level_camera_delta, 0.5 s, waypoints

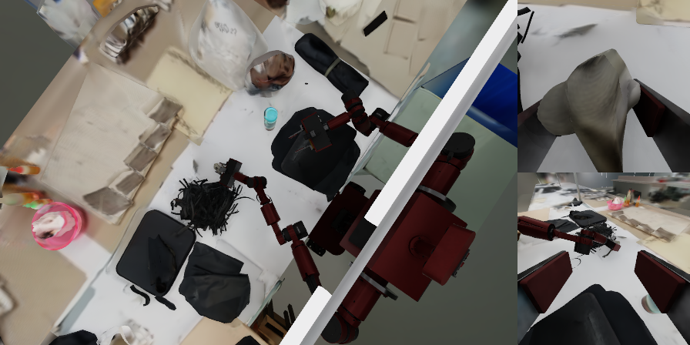R 171 960 175, -82 43 -39, -43 0 90, 66. L -237 1270 82, -70 65 31, 40 -1 92, 53. Camera 1290, 0 100 4, 100 0 0

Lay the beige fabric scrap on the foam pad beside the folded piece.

R500500500500500500501 L503484497500500500460
